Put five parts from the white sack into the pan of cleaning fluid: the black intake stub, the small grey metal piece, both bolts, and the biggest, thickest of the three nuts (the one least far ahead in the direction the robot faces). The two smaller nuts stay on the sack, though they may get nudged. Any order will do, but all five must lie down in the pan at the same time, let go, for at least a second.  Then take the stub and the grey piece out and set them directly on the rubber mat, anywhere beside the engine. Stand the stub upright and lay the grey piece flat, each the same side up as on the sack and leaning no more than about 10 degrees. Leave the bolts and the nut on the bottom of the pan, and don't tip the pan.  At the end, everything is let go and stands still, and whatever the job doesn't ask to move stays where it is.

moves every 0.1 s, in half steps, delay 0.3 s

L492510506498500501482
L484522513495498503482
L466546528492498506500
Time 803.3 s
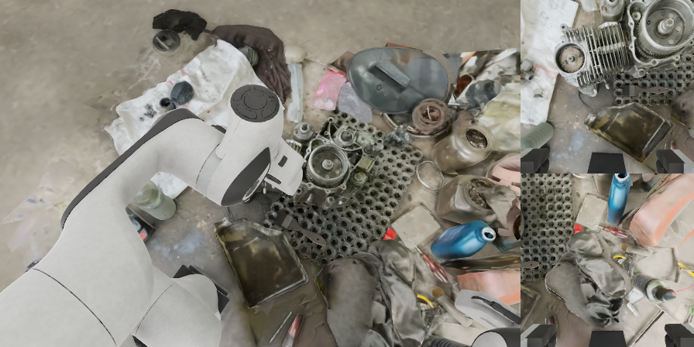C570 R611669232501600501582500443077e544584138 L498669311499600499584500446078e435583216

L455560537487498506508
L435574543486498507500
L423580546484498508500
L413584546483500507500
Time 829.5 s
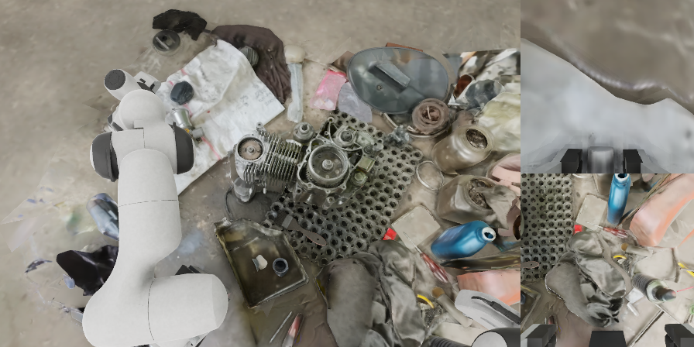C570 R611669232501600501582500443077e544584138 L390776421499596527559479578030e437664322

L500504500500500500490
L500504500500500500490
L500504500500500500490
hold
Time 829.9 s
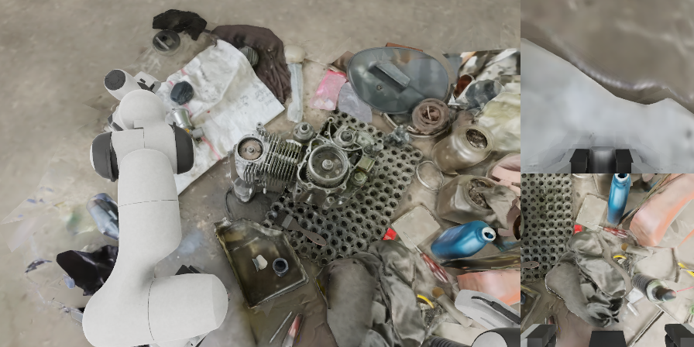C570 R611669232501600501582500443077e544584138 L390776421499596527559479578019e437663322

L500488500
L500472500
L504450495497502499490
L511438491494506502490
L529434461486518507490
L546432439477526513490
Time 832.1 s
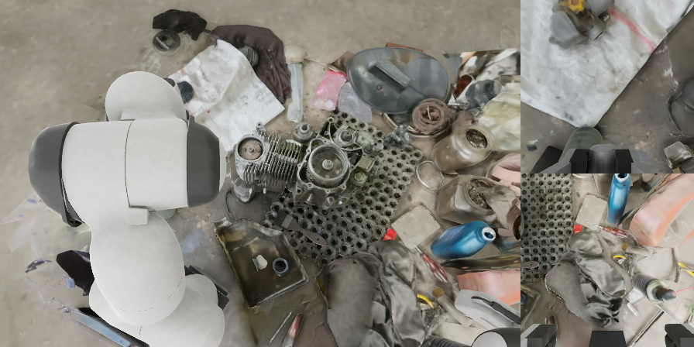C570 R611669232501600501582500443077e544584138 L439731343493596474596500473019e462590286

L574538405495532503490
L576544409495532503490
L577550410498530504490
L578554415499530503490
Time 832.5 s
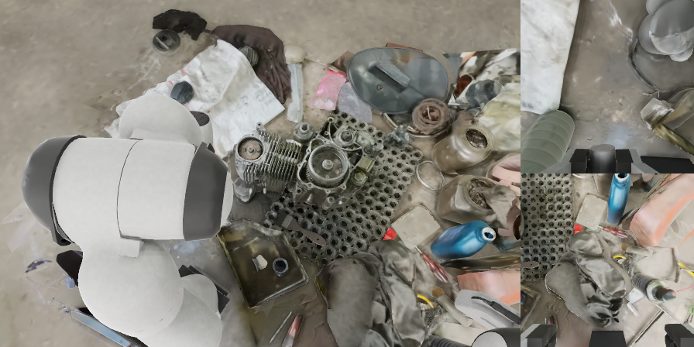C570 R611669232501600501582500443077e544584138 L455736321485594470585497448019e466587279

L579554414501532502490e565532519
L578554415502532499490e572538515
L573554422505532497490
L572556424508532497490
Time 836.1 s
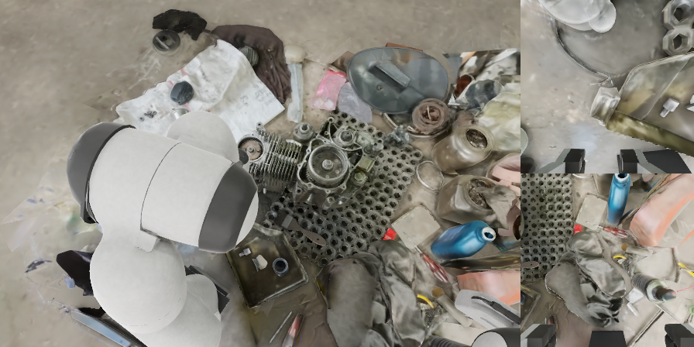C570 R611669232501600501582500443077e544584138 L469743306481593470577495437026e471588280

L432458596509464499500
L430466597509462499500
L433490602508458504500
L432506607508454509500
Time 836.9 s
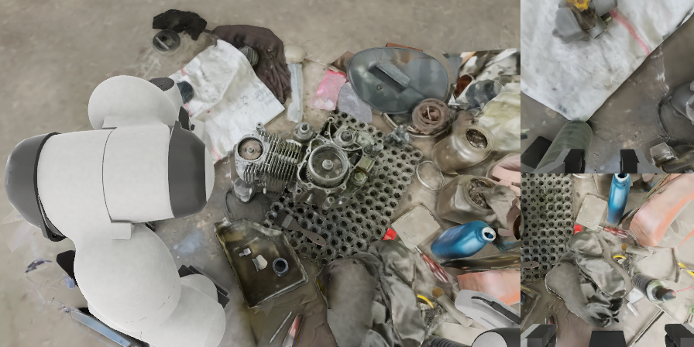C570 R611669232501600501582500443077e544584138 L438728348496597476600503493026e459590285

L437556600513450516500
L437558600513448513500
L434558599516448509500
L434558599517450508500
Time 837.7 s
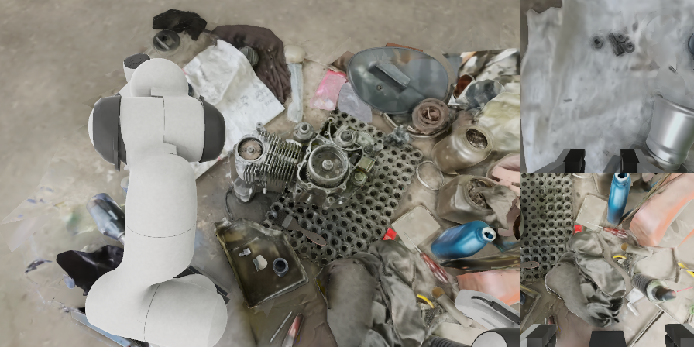C570 R611669232501600501582500443077e544584138 L411751390491599491571513569026e458623316

L465544552512474497500
L473542539509482499500
L486534522504492499500
L493524512
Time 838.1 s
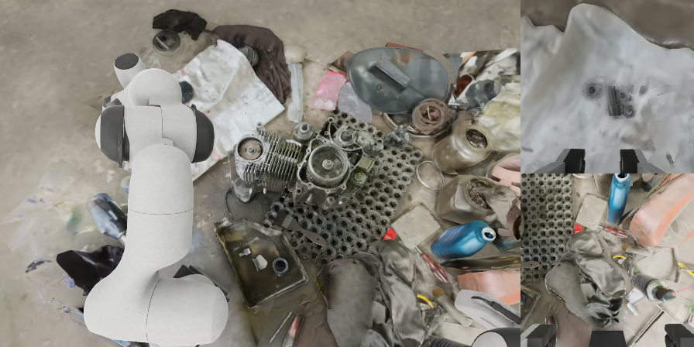C570 R611669232501600501582500443077e544584138 L399762405492600501547503588026e451641322

L499508503
hold
hold
hold
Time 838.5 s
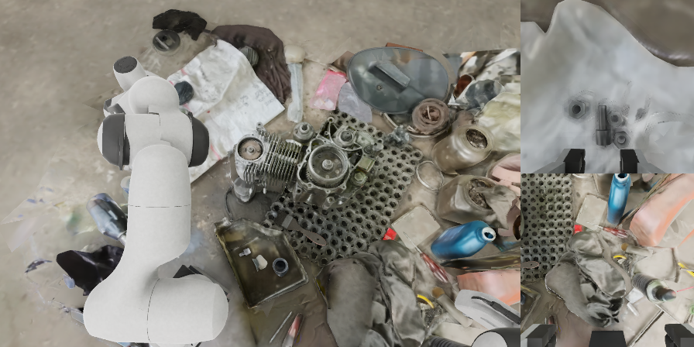C570 R611669232501600501582500443077e544584138 L396768409492600503542500591026e447650323

L498506501500498500500
L498512501500496500500
L497514502
L497514502500496500500
L497512502
L498512501500498500500
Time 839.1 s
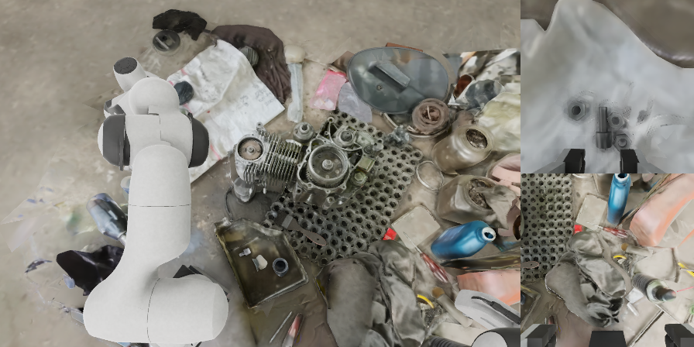C570 R611669232501600501582500443077e544584138 L396770409492600503541500591026e447651323

L498512501
L497514502500498500500
L497512502
L499514503
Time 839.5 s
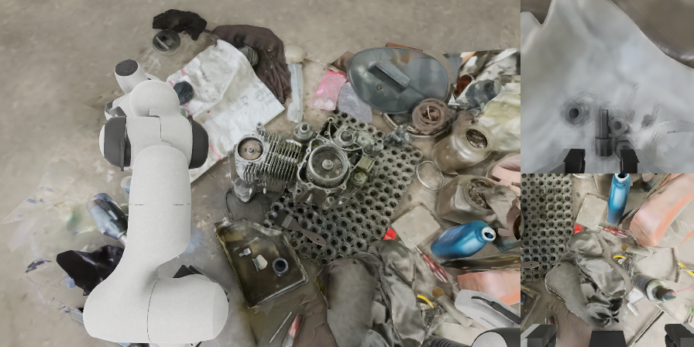C570 R611669232501600501582500443077e544584138 L396772409492600503539500592026e446654324

L499514503502498499500
L499510503
L496508501
L498506501
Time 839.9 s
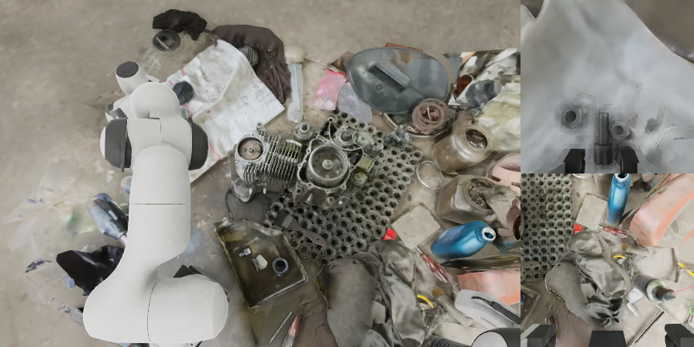C570 R611669232501600501582500443077e544584138 L396774409492600503538500593026e446656324

L499510503
L498514501
L498512501
L500500500
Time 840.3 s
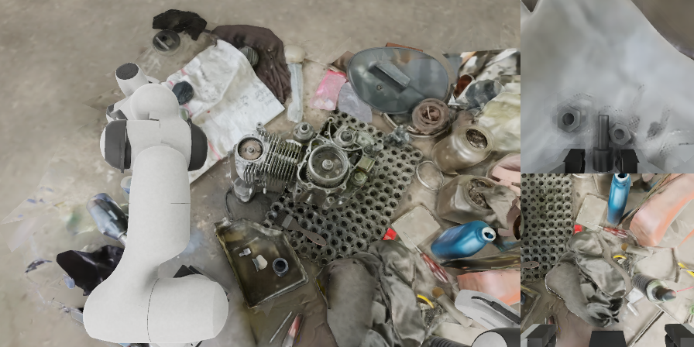C570 R611669232501600501582500443077e544584138 L395776409493600504537500593026e445657324

hold
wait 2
L500502500500500500481
L500502500500500500481
L501502497500500500492
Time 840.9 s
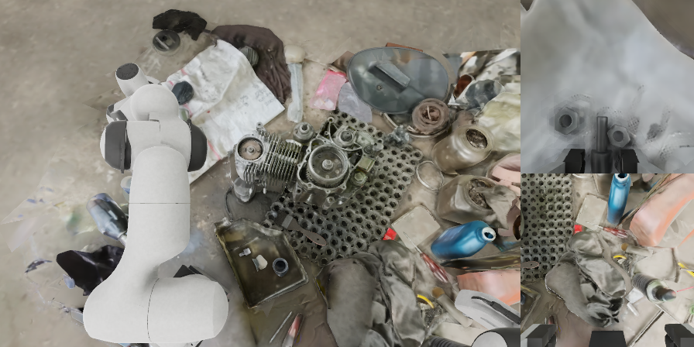C570 R611669232501600501582500443077e544584138 L395776410493600504537499593026e445658324

L499502498500500500493
L499502498500500500493
hold
L499488498
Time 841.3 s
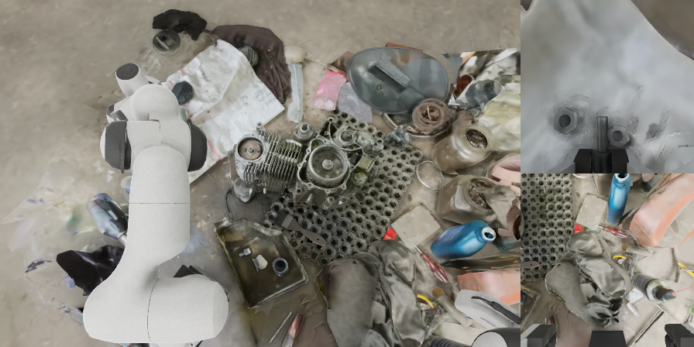C570 R611669232501600501582500443077e544584138 L395776410493600504537499593014e445657324

L499472498
L504450495497502499490
L510440493497504499490
L532436469493514500490
L549438448488524501490
L570432425484530498490
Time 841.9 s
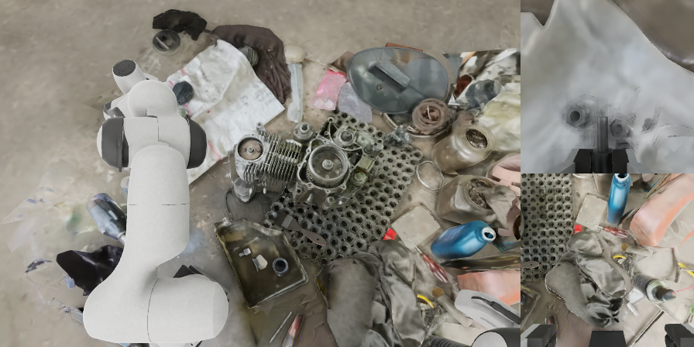C570 R611669232501600501582500443077e544584138 L395770409493600503538500592014e446651323

L574428417483536497490
L574430410484536494490
L574434412486536493490
L574436412489538491490
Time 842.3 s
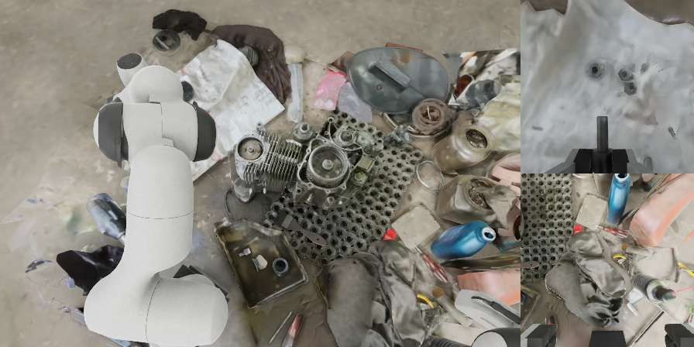C570 R611669232501600501582500443077e544584138 L407757397495600495556507583014e454633319

L576436411489540488490
L574434410490540485490
L573436411492538484490
L572440409494538484490
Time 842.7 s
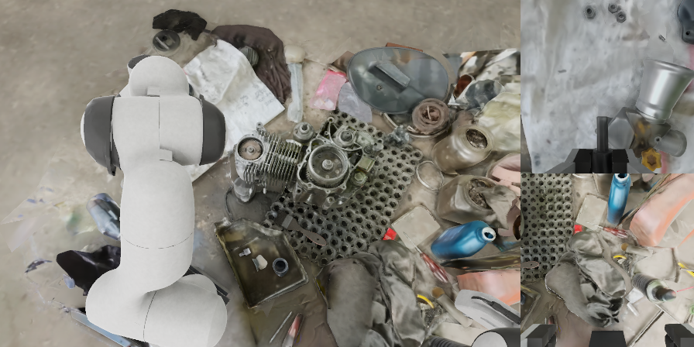C570 R611669232501600501582500443077e544584138 L424744379498599485578511562014e460612309

L572444406494538484490
L576450404497538485490
L577456406497538485490
L576472401498536489490
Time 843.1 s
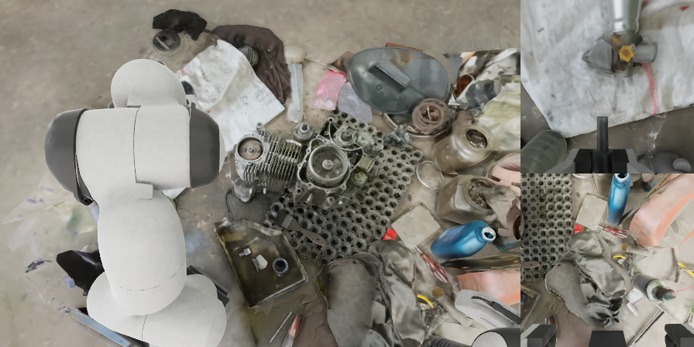C570 R611669232501600501582500443077e544584138 L440731359505597478594503535014e461595293

L578482400499534491490
L578500400499534496490
L577512399500532500490
L575528403499530506490
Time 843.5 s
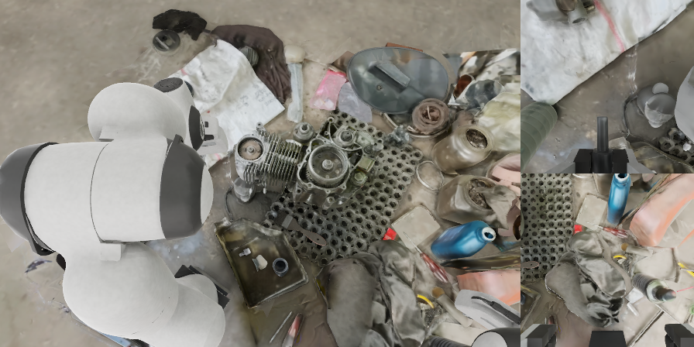C570 R611669232501600501582500443077e544584138 L457724338507596473600494507014e459584276

L575536407500530507490
L574546412502532506490
L573552415502532506490
L574562417502536503490
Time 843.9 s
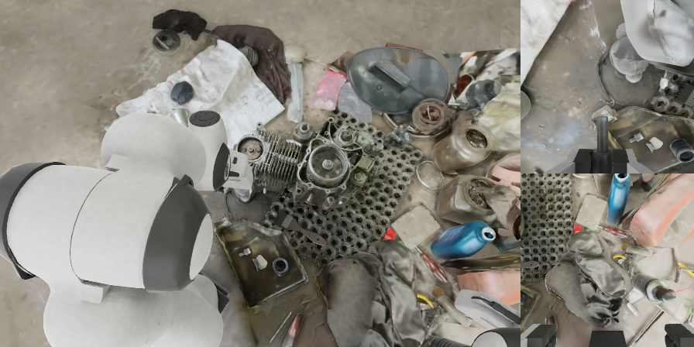C570 R611669232501600501582500443077e544584138 L473728316500595470598495481014e462581268

L578566422504540499490
L577570432509550492490
L576568440513556487490
L563562458514554486490
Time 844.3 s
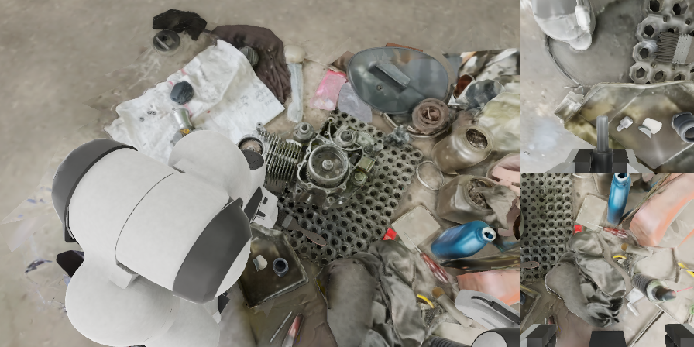C570 R611669232501600501582500443077e544584138 L489739297488595473589498454014e474585271

L554558469514552486490
L541556482514544488490
L533556488513536491490
L521556498508522494490
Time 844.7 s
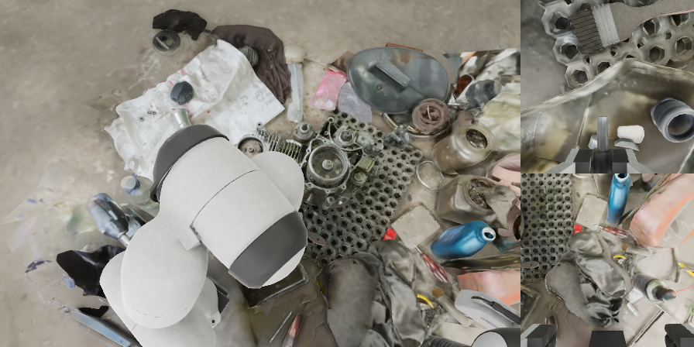C570 R611669232501600501582500443077e544584138 L503753284488598486562496422014e493596277

L512556504505508497490
L501542509
L500528507
L502512503
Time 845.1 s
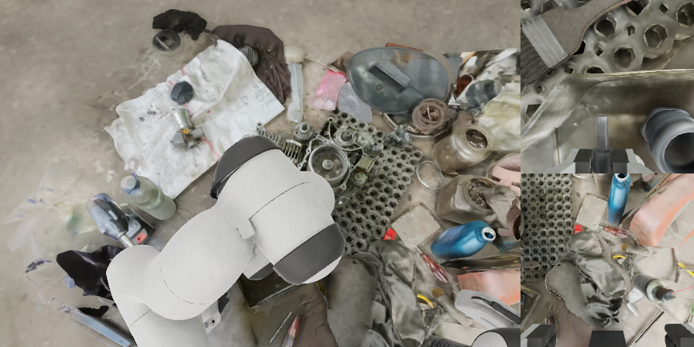C570 R611669232501600501582500443077e544584138 L509765281492600495543499410014e507610279

L503510505
L502506503
L502502503
L502500503
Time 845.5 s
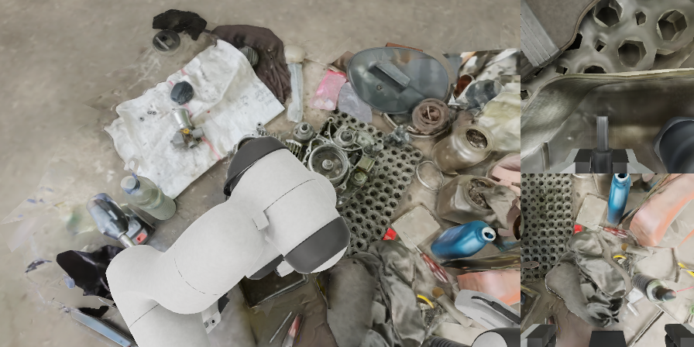C570 R611669232501600501582500443077e544584138 L509770281492600496542500409014e511616282

L501500504
L501500504
L502500503
hold
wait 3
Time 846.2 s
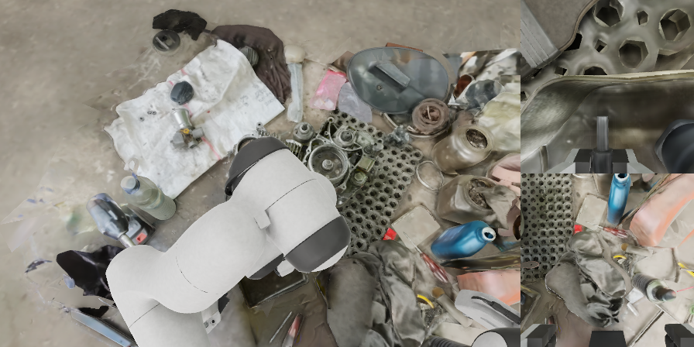C570 R611669232501600501582500443077e544584138 L509770281492600496542500409014e511617282

L500500500500500500514
L500498500500500500513
L500484500500500500512
L500468500
L494444502497494502500
L486432504493486504500
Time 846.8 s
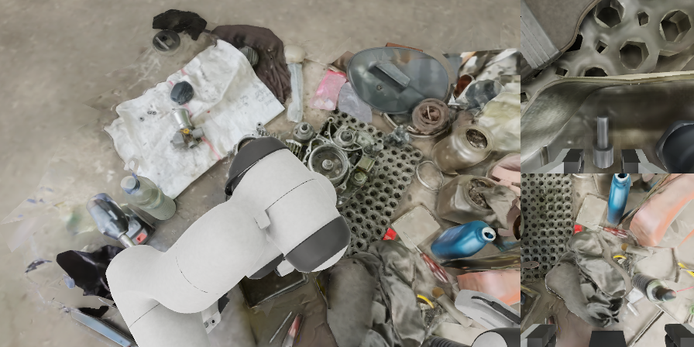C570 R611669232501600501582500443077e544584138 L509770282493600496542500409027e510616282

L471430514488468508500
L458436520485456510500
L444438535482448512500
L436432545483440514500
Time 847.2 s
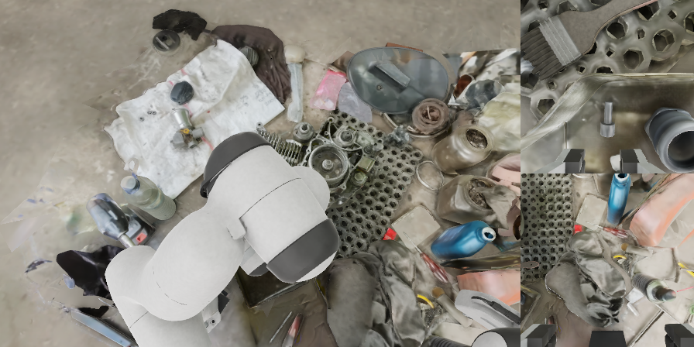C570 R611669232501600501582500443077e544584138 L508759283491599492551498414026e501604279

L427428560485444510500
L424428570490450507500
L421434579494456502500
L423438587497464499500
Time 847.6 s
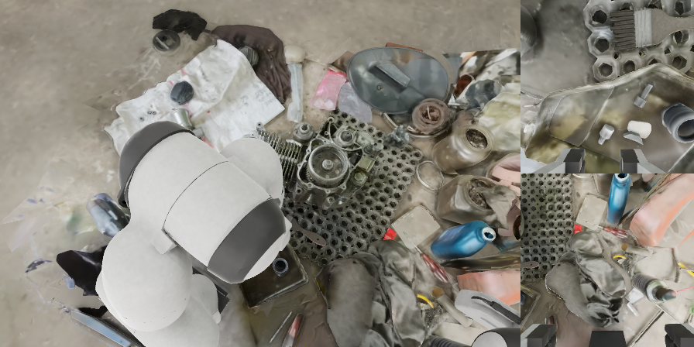C570 R611669232501600501582500443077e544584138 L495745292488596476582496442026e481590276

L424446591498468497500
L424452591499470496500
L424462596502470496500
L423470597503470498500
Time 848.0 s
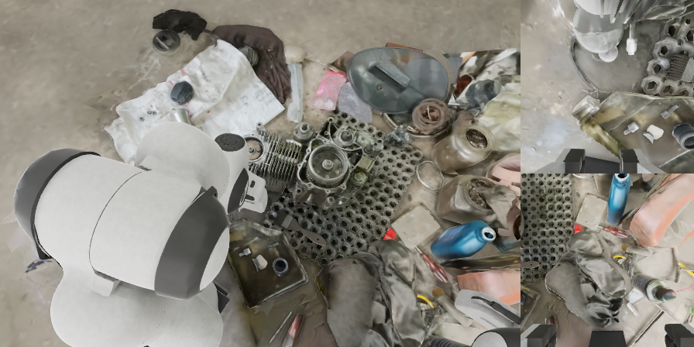C570 R611669232501600501582500443077e544584138 L478731309496595470596495472026e464582269

L419486599503470501500
L419498602501466502500
L421518601500462507500
L421528601501460512500
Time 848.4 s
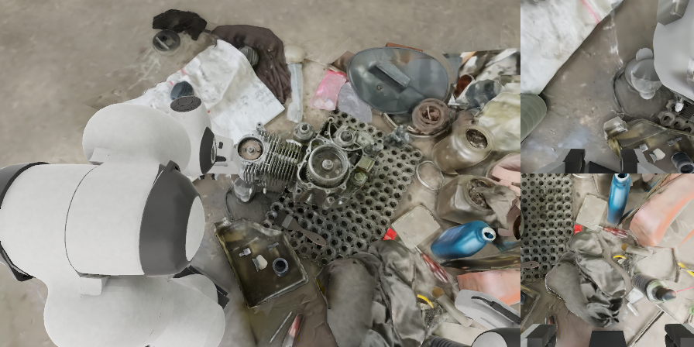C570 R611669232501600501582500443077e544584138 L461724330505596473600494496026e458582271

L420542596502460513500
L421548594503458515500
L421554591504458517500
L421558591506458516500
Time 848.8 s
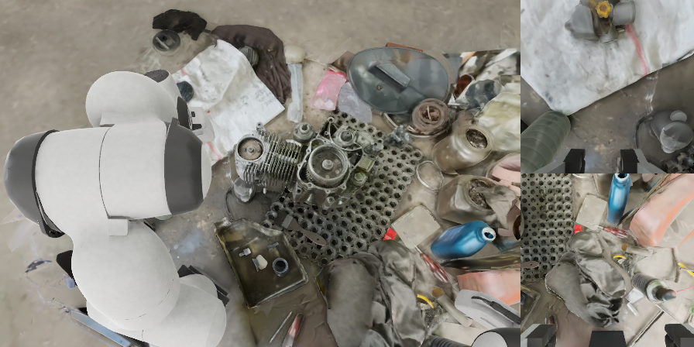C570 R611669232501600501582500443077e544584138 L442727351505597476597501526026e458590286

L423560590507456514500
L417560589509456513500
L418558590511458512500
L418558590512458511500
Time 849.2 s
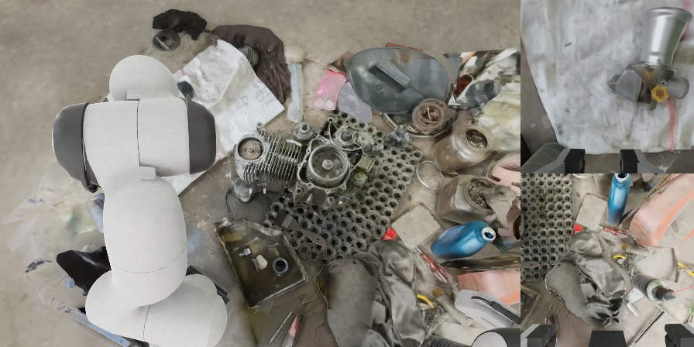C570 R611669232501600501582500443077e544584138 L424739370500598480582511556026e458605303

L418558586514458507500
L419558585515460504500
L430554575513466501500
L440550569512472499500
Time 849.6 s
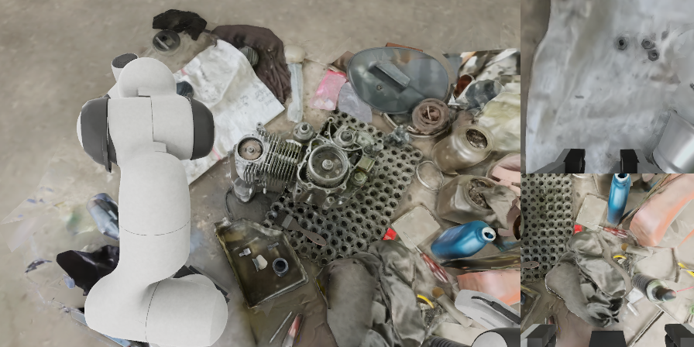C570 R611669232501600501582500443077e544584138 L405751388496599488558512581026e453624316

L458544552509478499500
L466542539507484500500
L486534522503492498500
L496526512503496498500
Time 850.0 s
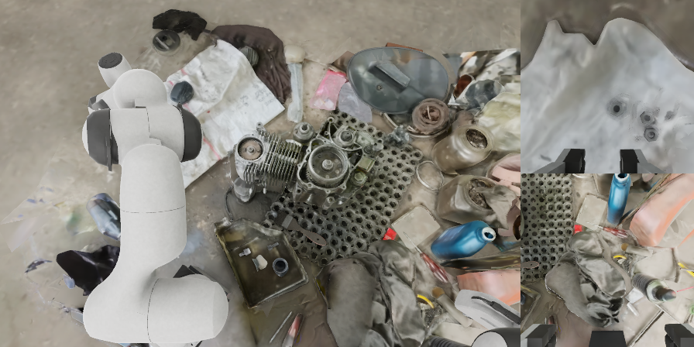C570 R611669232501600501582500443077e544584138 L390762402495600496536506593026e444642322

L502512503
L502504503
L504502502
L504500502
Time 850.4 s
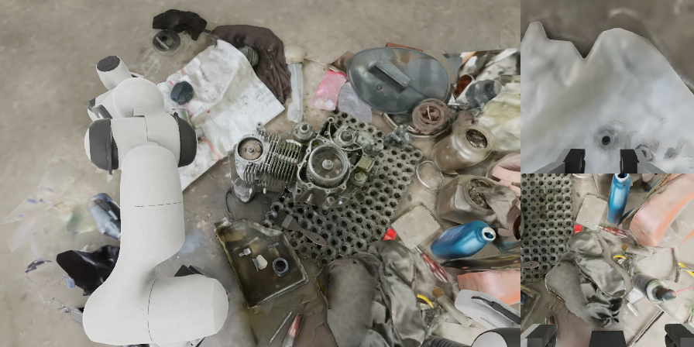C570 R611669232501600501582500443077e544584138 L386768406495600498530504595026e440652323

L504502502
L504502502
hold
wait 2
L500506500500498500500
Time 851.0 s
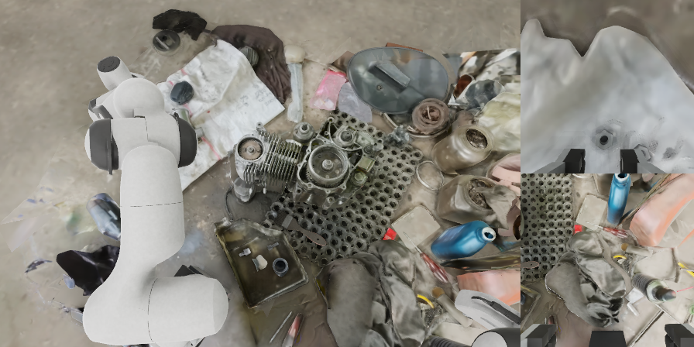C570 R611669232501600501582500443077e544584138 L387768406496600498530503595026e440652323

L500512500500494500500
L500512500500494500500
L498512501500494500500
L498512501
L500512500500496500500
L500512500
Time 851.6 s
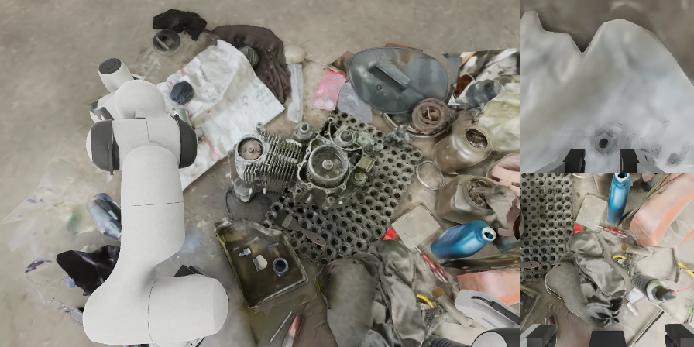C570 R611669232501600501582500443077e544584138 L387771406496600498527503596026e440654323

L501510502500496500500
L498510501
L500512500
L500512500
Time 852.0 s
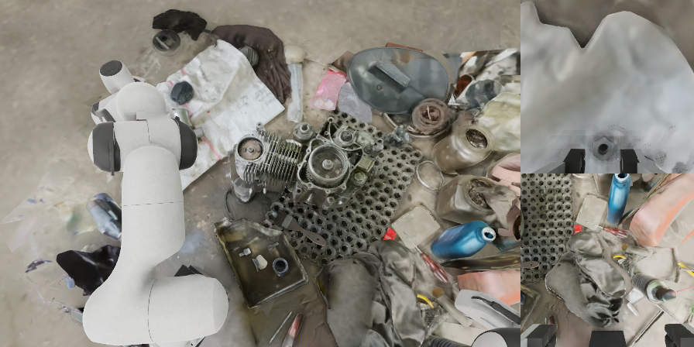C570 R611669232501600501582500443077e544584138 L387773406496600498524503597026e440656323

L500512500
L498512501
L498510501
L500512500
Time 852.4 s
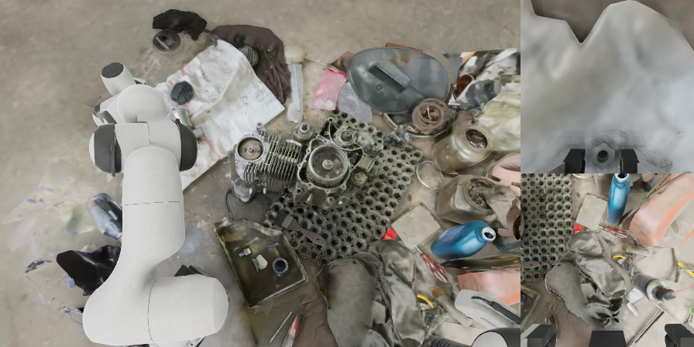C570 R611669232501600501582500443077e544584138 L387776406496600498523503597026e439658323

L500500500
hold
hold
hold
